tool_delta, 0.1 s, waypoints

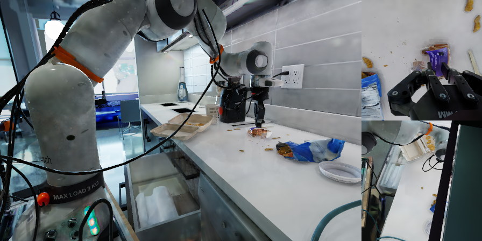R 350 212 793, 2 100 0, 24 -1 97, 23. Camera 269, -1 22 98, 100 4 0

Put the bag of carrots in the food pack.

R507495486501502501477
